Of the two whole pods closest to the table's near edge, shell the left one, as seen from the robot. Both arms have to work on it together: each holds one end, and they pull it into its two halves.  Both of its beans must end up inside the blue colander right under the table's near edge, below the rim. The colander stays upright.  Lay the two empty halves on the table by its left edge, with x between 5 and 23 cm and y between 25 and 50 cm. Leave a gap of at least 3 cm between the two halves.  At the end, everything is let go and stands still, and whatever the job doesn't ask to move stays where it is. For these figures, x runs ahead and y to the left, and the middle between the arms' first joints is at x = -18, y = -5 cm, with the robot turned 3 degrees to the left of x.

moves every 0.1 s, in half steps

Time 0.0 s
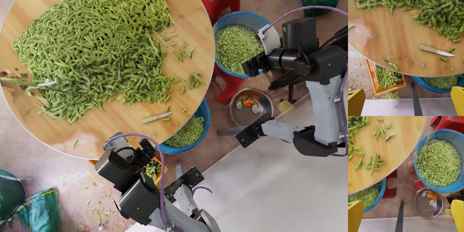C583 R571662322472586543582499557093 L459664239471588537581502558093

R483500503505496505460 L504502509503512503460
R464500505512492511460 L511506517509522506460
R428520481513478515460 L530528515511536504465
R401530458516466520471 L549540511515546505485
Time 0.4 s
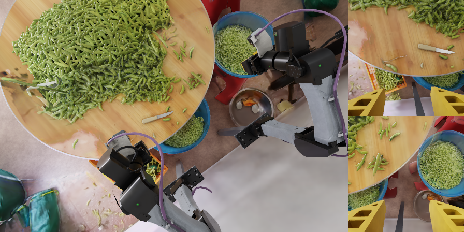C583 R565668321469586540578499563038 L461669240476589539586501550044

R377538435517456524481 L565548504519554506492
R366540428518452529495 L569550505521558507500
R356542426518450532500 L568554506523560507500
R352544427515450534500 L568558508523562505500
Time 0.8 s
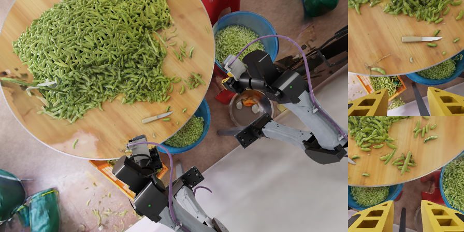C583 R546681306453582532556500583026 L472681238488586549596498527040

R350540427515448536500 L567558510523562505500
R347536424514448538500 L568558508523562505500
R347534420512446539500 L570558509523562507500
R344538417510446539500 L570558507523562505500
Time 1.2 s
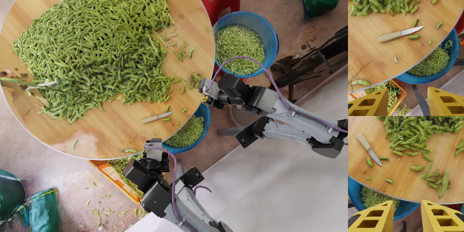C583 R526694292438576519530501596026 L482694237502584555600497500040

R346546418509444535500 L568558506523560505500
R349550414509444533500 L568558506524560503500
R359550423509448533500 L566556506524556503500
R370552429507454532500 L566554506522554503500
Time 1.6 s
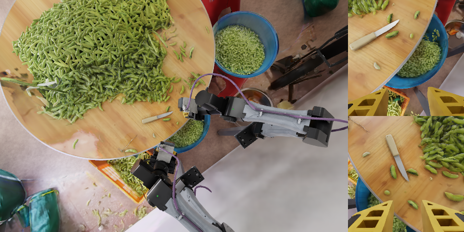C583 R507709279431572502504501600026 L492707236517581557597498474040

R401562448505466526500 L562548505522548501500
R424568461504474521500 L560544505521546498500
R454566474501484515500 L553536503517538496500
R469560481500488510500 L549528502515532495500
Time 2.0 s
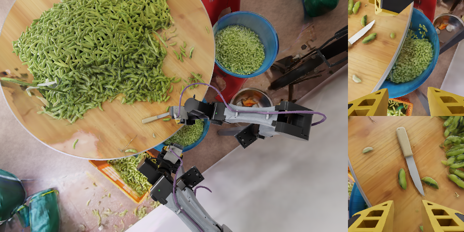C583 R499723274430571496495501600026 L498715235527578556591499458040

R477536485500490510500 L540516503511524494500
R479522485500490510500 L535510501508518493500
R481504484500490510500 L526502502508512493500
R483498484500492510500 L520498502506508491500
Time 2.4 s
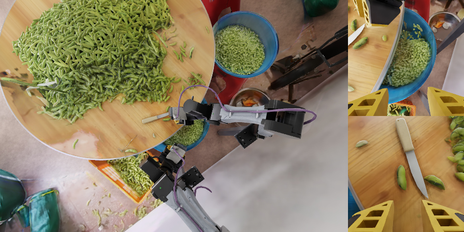C583 R498730274430571496494500600026 L501718236531577555587501450040

R487496483498492508500 L520498500506506491500
R489496483499492506500 L520496500506504491500
R491498486499492506500 L518496500506504491500
R491498486499492504500 L519496498504504491500
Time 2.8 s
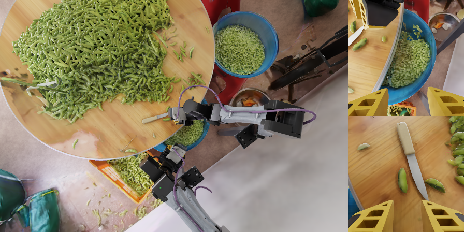C583 R497729273428569495493500600026 L502718236532576556586501449040

R493500486499492504500 L516496499504504491500
R496500491 L513496499501502494500
R497500495 L509498498
L505500497
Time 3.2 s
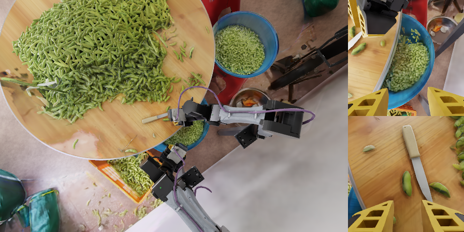C583 R496729272427568492490500599026 L503717236534574557585501448040

L505500497
L505500497
L503502497
L503502497
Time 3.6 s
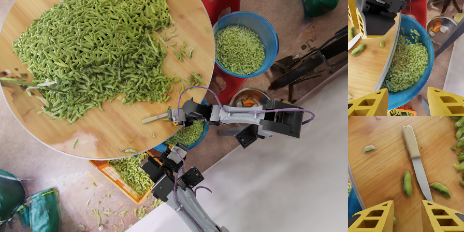C583 R496729272427568492490500599026 L503717236535574557585501447040

L501502496
hold
hold
hold
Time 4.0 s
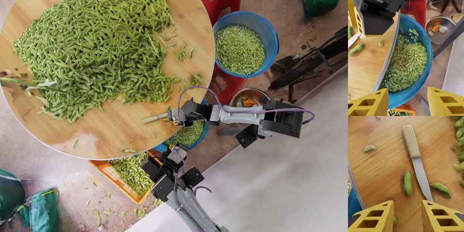C583 R496729272427568492490500599026 L503717236535574557585500447040

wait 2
R493502503500504502500
R487504503
R479516502
R471522500500506502500
R467522501499506504500
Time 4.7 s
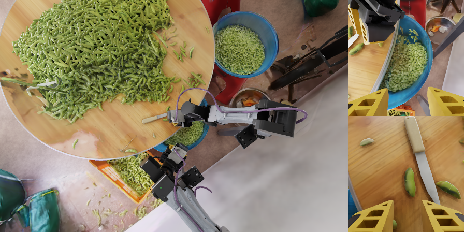C583 R496735270429570491488501599026 L503717236535574557585500447040

R462514504501508506500
R459502510500510508500
R459496512502510511500
R461494512502510509500
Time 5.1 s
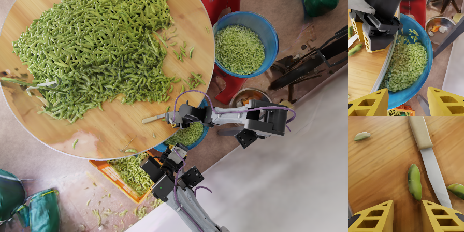C583 R493739269429570491488501599026 L503717236535574557585500447040

R469502512501510506500
R475504511500510502500
R481508510500510500500
R488508510499508496500
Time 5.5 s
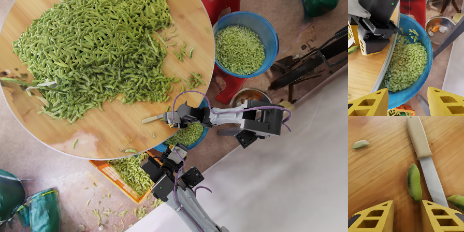C583 R490739270426567491488501599026 L503717236535574557585500447040

R492508509499508496500
R494508509499508496500
R494508509499510494500
R494508511499510494500
R494508511499510496500
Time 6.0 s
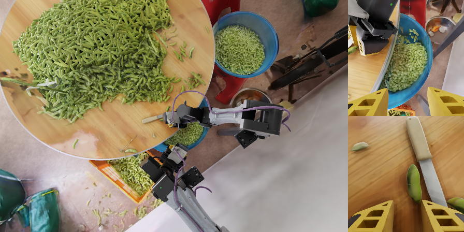C583 R490739270426567491489501599026 L503718236535575557585500448040

R498508508499508496500
R503508507499506494500
R503508507501504494500
R505508507501504494500
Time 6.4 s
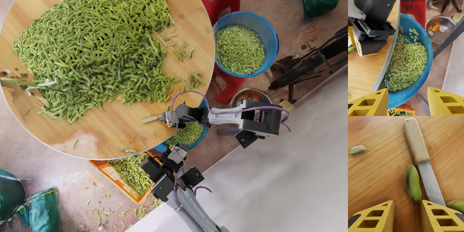C583 R489739270426567492490502600026 L503718236535575557585500448040

R505508505
R507508506
R507508506
R507508506
R507508506
R507508506
R509506506
R513502505500502492500
R509490506501504494500
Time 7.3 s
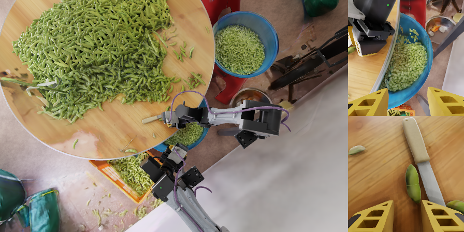C583 R489739270427568492491502600026 L503718236535575557585500448040

R505478507501506496500
R500474510502510498500
R493470513502514500500
R486472509500514502500
